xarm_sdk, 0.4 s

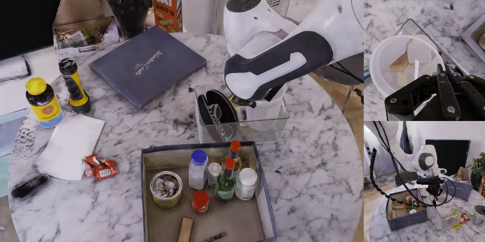R 555 -132 188, -7 -21 -97, -17 97 -20, 3. Camera 161 421 953, 48 -38 -79, -62 -78 0
arm.set_servo_cartesian([555.4, -131.9, 188.4, -168.4, -5.7, -171.3])
arm.set_gripper_position(32)

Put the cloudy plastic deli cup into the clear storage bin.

arm.set_servo_cartesian([553.1, -130.4, 167.1, -168.6, -5.9, -172.8])
arm.set_gripper_position(0)
